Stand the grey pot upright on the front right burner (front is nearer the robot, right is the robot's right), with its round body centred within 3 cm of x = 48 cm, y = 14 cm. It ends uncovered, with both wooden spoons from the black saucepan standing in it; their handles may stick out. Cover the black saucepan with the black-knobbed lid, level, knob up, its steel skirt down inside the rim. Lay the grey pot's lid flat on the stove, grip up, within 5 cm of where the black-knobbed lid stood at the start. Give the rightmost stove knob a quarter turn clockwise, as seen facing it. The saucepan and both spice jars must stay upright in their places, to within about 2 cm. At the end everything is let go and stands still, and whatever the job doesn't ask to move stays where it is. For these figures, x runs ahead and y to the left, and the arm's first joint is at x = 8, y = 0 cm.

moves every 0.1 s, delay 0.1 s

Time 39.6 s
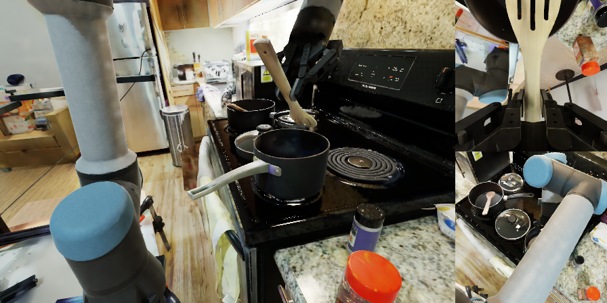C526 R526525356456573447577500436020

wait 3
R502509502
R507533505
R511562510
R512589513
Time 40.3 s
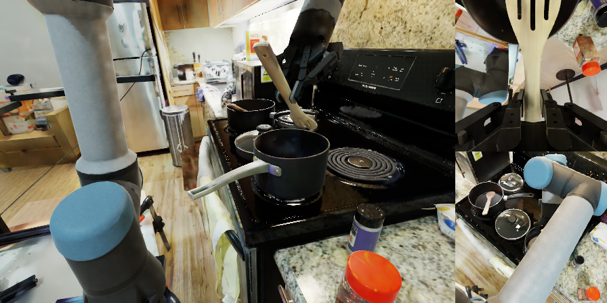C526 R526528356456573447577500436020

R509600514
R505590512
R502565508
R500541505
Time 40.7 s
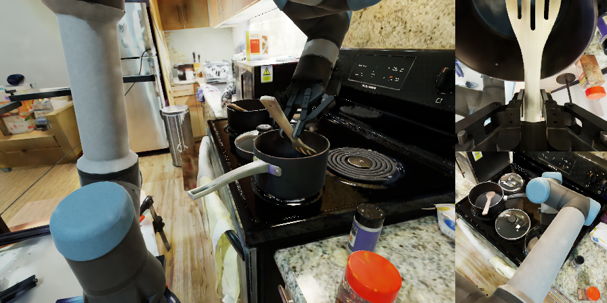C526 R529548358456573447577500436020

R500522504
R500512503
R500506503
R500503502
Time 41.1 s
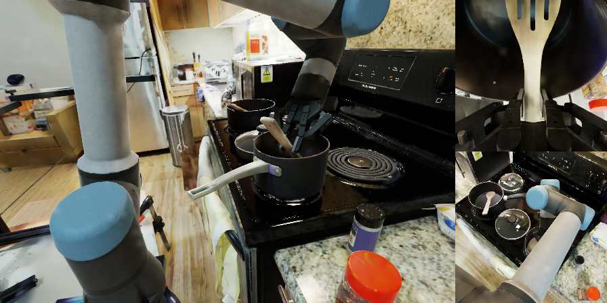C526 R529556359456573447577500436020

hold
hold
hold
hold
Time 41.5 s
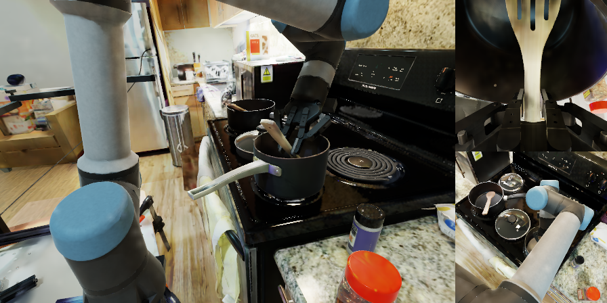C526 R529557360456573447577500436020

hold
R500498500500500500520
R501498500500500500520
R501498500500500500520
R501499500500500500520
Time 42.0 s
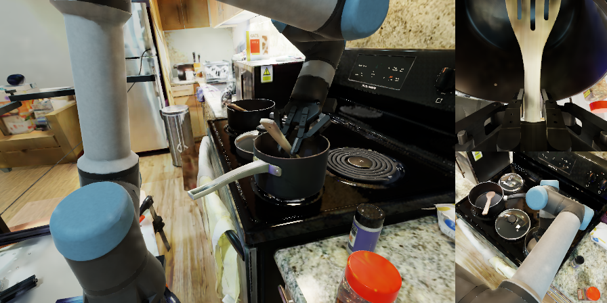C526 R529556360456572447577500436022

R506490507500500500515
R512480514
R511470527503500497500
R507462538506501495500
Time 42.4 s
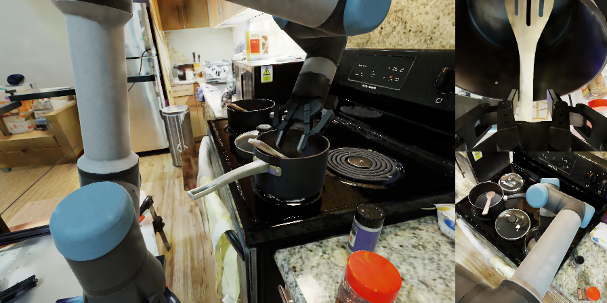C526 R530554361456573447577500436040

R498459546510501491500
R490457552513502488500
R489467541511502490500
R491477529508501493500
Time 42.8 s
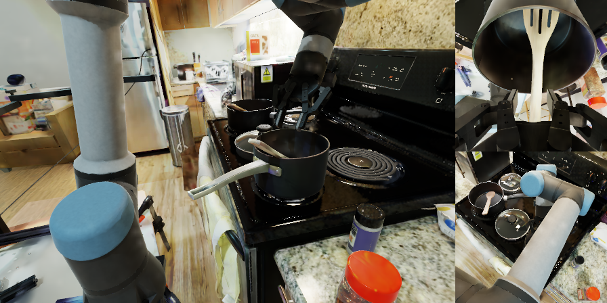C526 R530545371460579453576500435040

R494487517505501496500
R497493509503500498500
R499497504
R499498502
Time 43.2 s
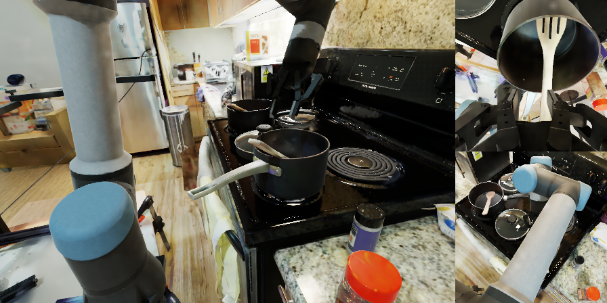C526 R529541376463583457576500435040

hold
hold
hold
hold
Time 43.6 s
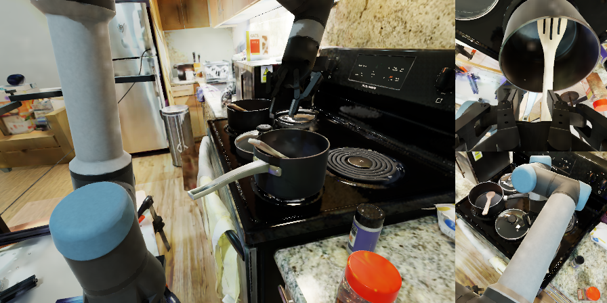C526 R529540377464583458576500435040

R500502509501499498500
R498504536504498493500
R493505576510496486500
R482504619518494480500
R483503606516495482500
R468499631522493481500
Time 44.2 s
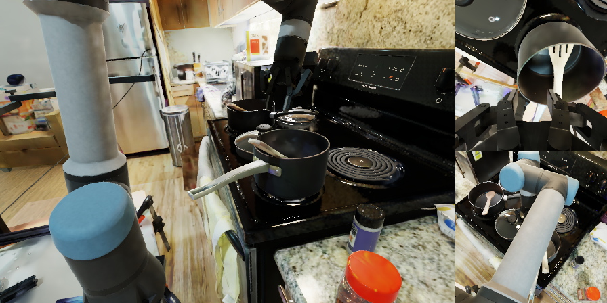C526 R527541392474589463578497437040

R473499599517495486500
R456494620522493485500
R441488630525492486500
R449490606521493490500
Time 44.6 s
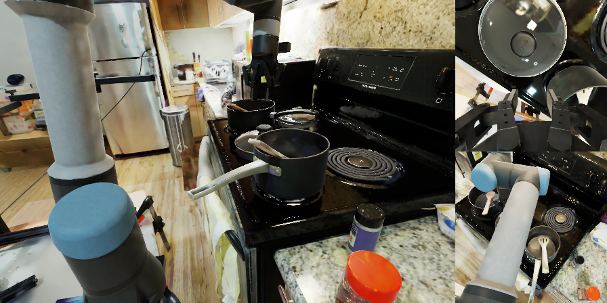C526 R520540420489597478581496441040

R442487603521493492500
R450488580517494494500
R463492557512496496500
R476495536508498498500
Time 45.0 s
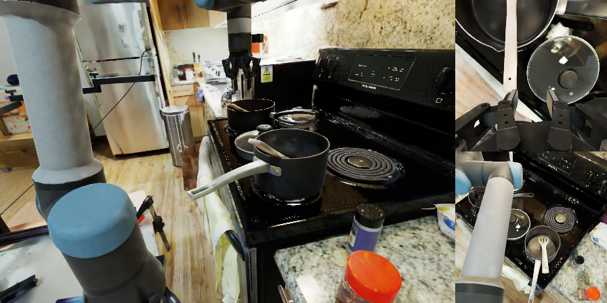C526 R507537445498600495584499446040

R487498519504499499500
R494500510
R498501505
R499502502
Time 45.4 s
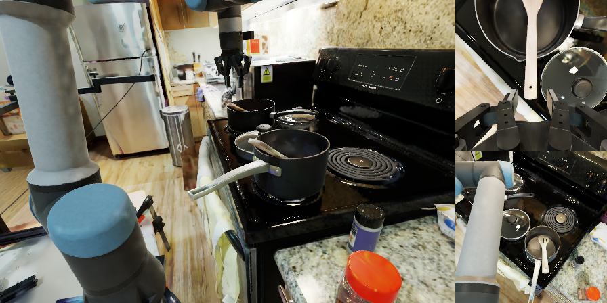C526 R502536451500600500585500447040

R500502501
hold
hold
hold
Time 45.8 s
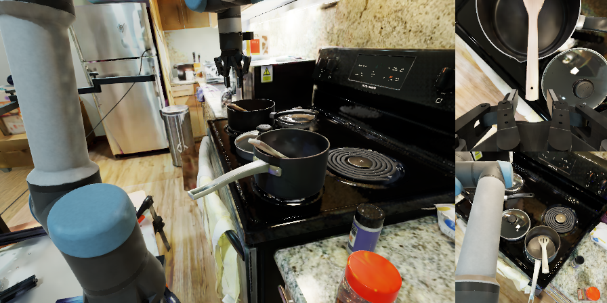C526 R502536452500600500585500447040

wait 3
R501512500
R501540501
R500568500500501500500
R499575499
R499561498
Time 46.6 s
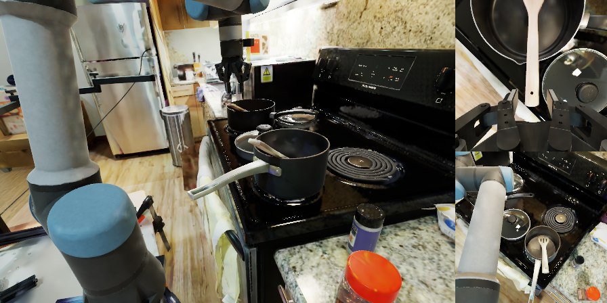C526 R502543452500600500585500447040

R499541498
R499524498
R499512498
R499507499
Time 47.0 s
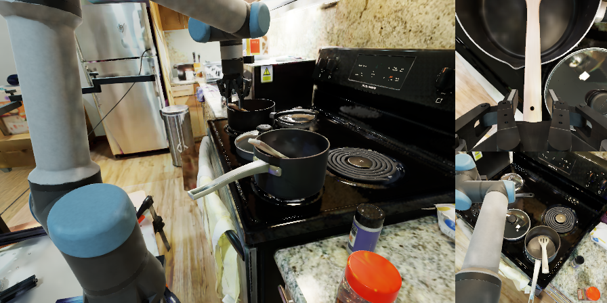C526 R502555452500600500584500446040

R499504499
R500503499
hold
hold
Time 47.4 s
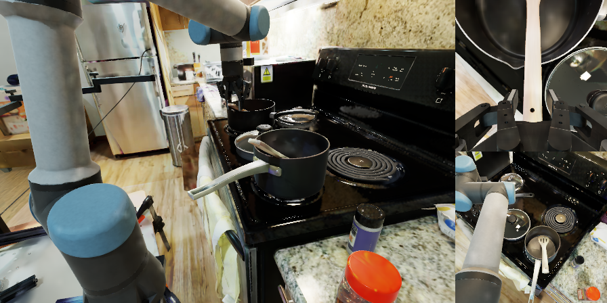C526 R502556452500600500584500446040

hold
hold
hold
R500499500500500500460
R500499500500500500460
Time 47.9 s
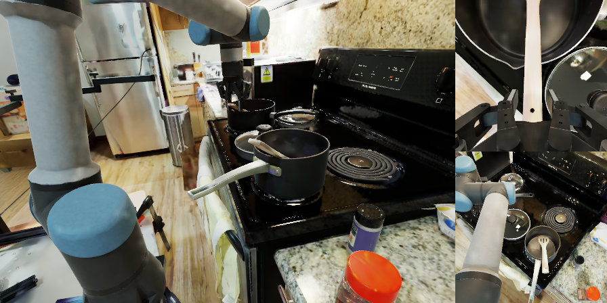C526 R502556451500600500584500446040

R500499500500500500460
hold
R500498500500500500472
R500498500500500500478
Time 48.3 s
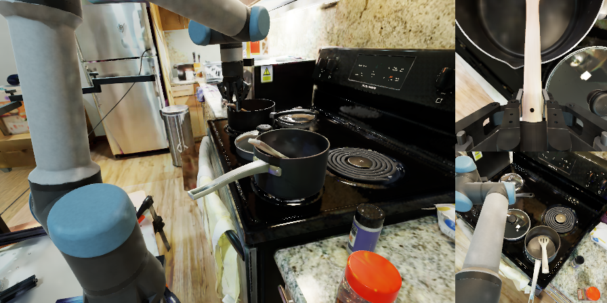C526 R502557451499600500584500446022

R497483495500500500478
R494468490500500500478
R490449482
R487435475
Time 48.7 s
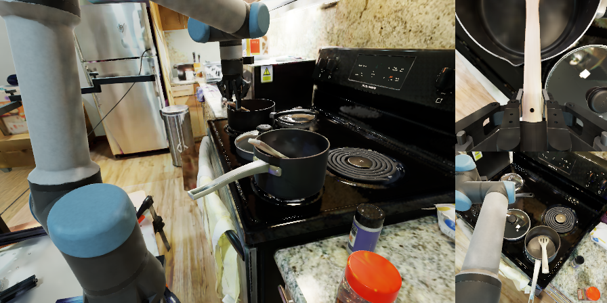C526 R501554450499600499584500446022

R489429463499502501490
R491428453497503502490
R494431444495504504490
R496434437494505505490
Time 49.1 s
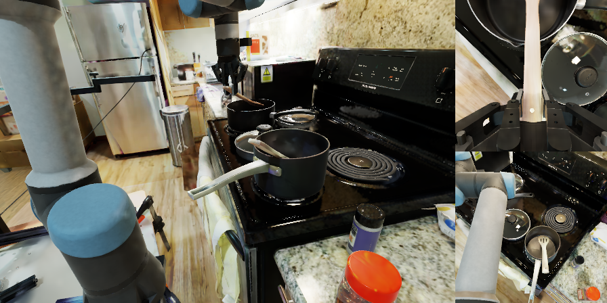C526 R499538442498600498583501445022

R497437433494505505490
R498452448495504504490
R499453447495504504490
R499467462497503503490
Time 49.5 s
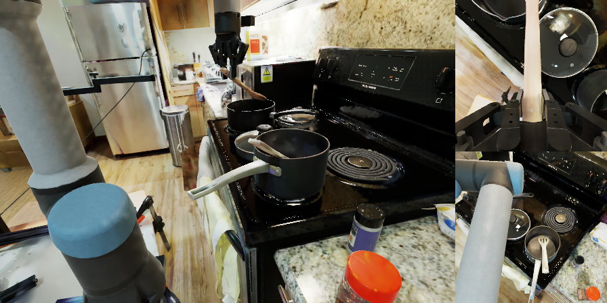C526 R498524428494600493581501441022

R499477474498502502490
R500486485
R500492492
R500495496
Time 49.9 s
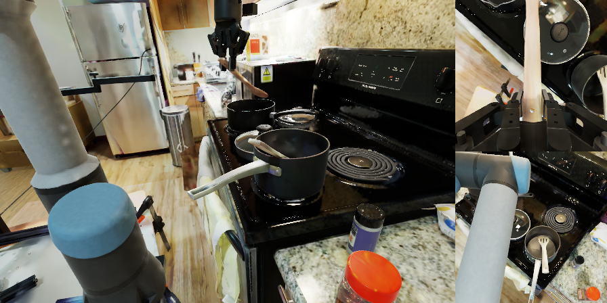C526 R498517421491599491579502439022

R500497498
R500498499
hold
hold
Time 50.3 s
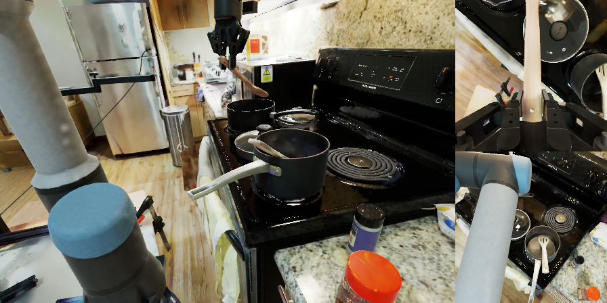C526 R498516420491599491579502439022

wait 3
R504499492
R513494468498501500490
R523488433495503501490
R528483395492505502490
R525479363490507504490
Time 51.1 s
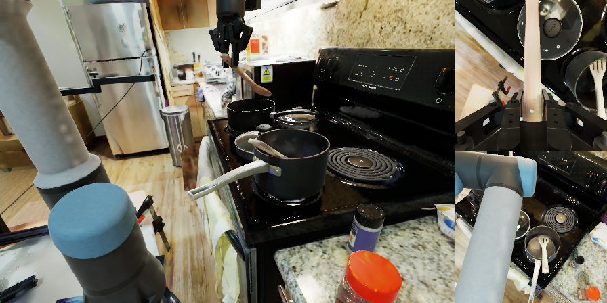C526 R501515413492599490579501439022

R517483385492506504490
R504483375492506506490
R490485374492507507490
R478486374492507509490
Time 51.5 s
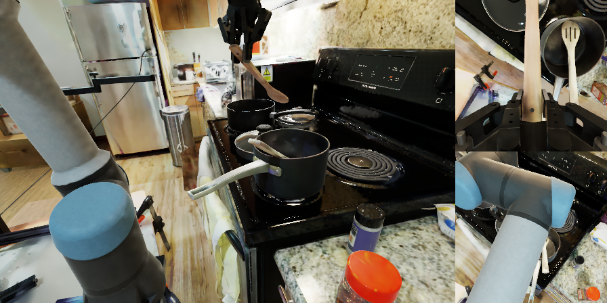C526 R506510383488598484576498435022

R470489385493507509490
R470492411495505508490
R477496442497504506490
R484499467498502504490
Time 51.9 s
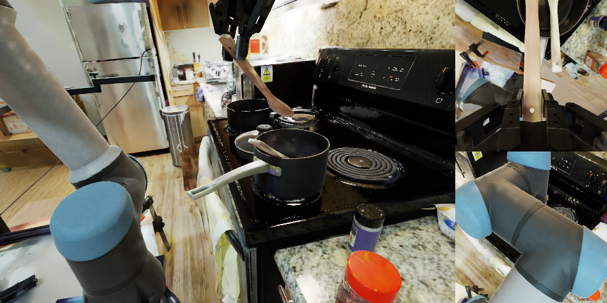C526 R501506356481596479572499431022

R491500484499501503490
R495501492
R497502497
R498502498
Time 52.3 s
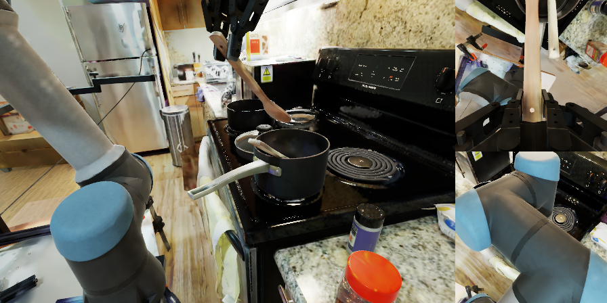C526 R498506350479595478571500430022

R499502499
hold
hold
hold
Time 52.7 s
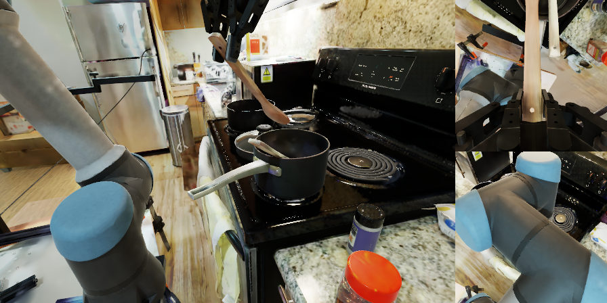C526 R498506349478595478571501430022

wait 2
R503509502
R508531505
R512561509
R513587511
R510599512
R506589511
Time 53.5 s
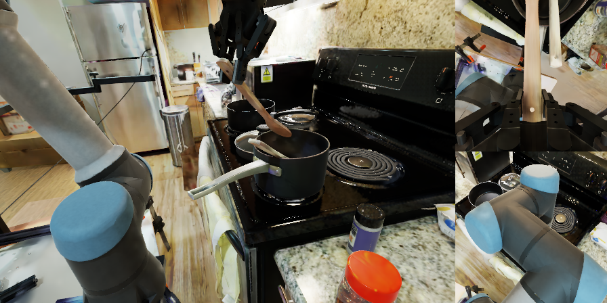C526 R500518351478595478572501430022

R502564508
R500539505
R499521503
R499510502
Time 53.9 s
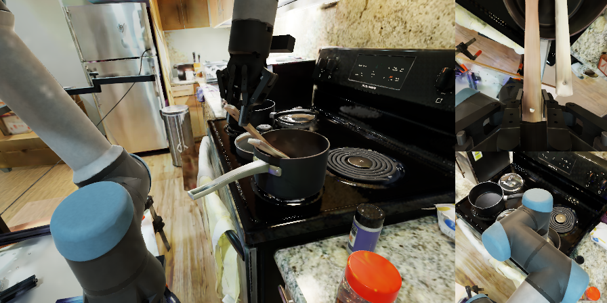C526 R502536353477595478572501430022

R500504502
R500501502
hold
hold
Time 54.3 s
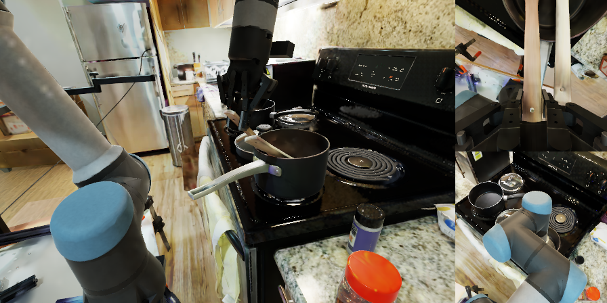C526 R501537353478595478571501430022

hold
R500499500500500500540
R500499499500500500540
R500499499500500500540
